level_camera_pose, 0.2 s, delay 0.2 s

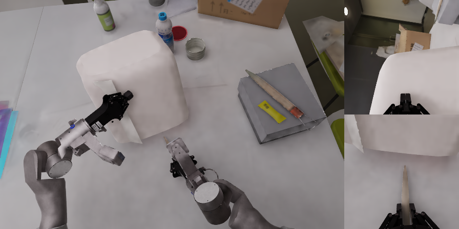R -54 820 238, -39 68 63, 85 1 52, 14. L -172 591 362, 73 1 68, 11 98 -13, 0. Camera 854, -8 89 44, 100 9 0
R487705310461568563585501552014 L457648341573501568511598487000

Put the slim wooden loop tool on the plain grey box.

R499699311460567562585501553007 L455647342571501570512598487000
